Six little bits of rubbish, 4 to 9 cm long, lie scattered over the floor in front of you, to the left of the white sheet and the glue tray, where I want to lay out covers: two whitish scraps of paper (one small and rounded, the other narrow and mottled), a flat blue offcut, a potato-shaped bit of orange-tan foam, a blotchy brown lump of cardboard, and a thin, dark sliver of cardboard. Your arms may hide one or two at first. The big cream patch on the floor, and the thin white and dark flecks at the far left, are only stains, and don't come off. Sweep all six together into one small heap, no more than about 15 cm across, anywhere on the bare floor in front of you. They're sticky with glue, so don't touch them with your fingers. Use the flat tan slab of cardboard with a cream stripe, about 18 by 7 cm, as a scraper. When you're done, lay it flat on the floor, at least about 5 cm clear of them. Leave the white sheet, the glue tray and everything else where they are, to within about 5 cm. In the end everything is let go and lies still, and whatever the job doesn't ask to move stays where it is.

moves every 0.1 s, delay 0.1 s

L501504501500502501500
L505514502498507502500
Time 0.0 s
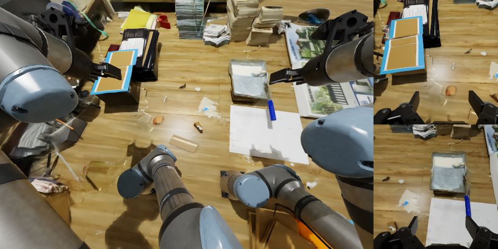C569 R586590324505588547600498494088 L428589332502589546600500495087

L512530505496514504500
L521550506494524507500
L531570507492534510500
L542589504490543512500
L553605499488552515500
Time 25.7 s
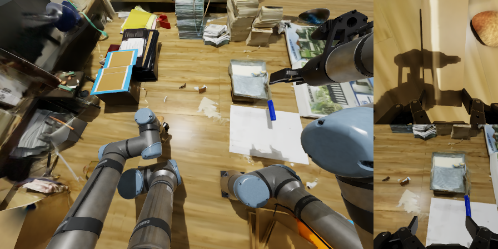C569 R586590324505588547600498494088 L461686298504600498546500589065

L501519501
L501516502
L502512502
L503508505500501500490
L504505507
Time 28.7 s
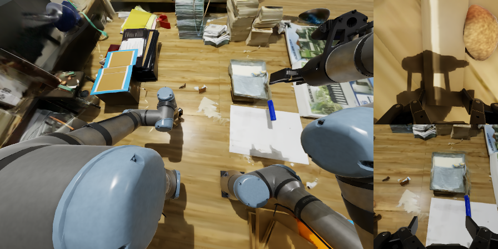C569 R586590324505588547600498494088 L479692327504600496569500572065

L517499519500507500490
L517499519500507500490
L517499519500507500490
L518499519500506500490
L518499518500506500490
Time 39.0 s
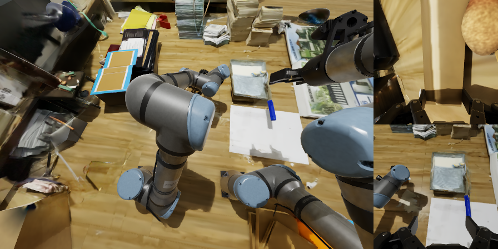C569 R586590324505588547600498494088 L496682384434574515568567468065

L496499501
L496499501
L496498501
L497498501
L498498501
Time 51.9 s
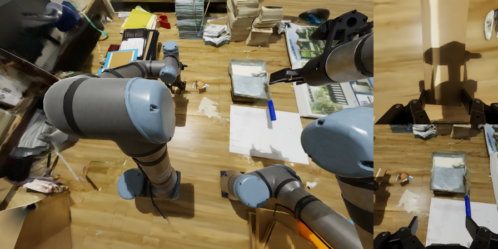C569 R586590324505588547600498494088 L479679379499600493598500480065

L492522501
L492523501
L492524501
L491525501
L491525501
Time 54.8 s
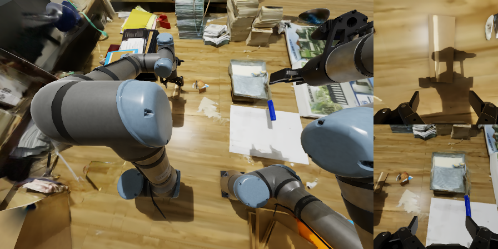C569 R586590324505588547600498494088 L475667380499600492598500480088

L500484500
L500491501
L500494501
L500496501
L500498501
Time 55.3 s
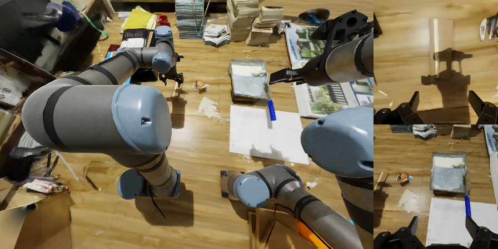C569 R586590324505588547600498494088 L475663380499600492598500480088

hold
hold
hold
hold
hold
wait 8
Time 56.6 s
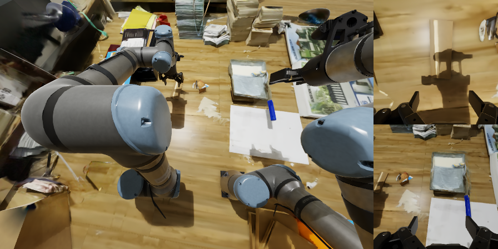C569 R586590324505588547600498494088 L475663380499600493598500480088

hold
hold
hold
hold
hold
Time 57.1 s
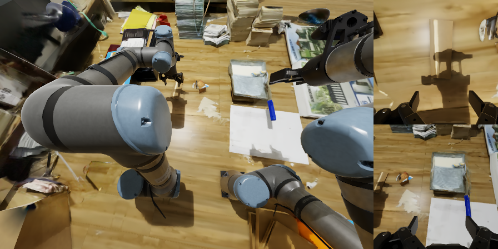C569 R586590324505588547600498494088 L475663380499600493598500480088

done
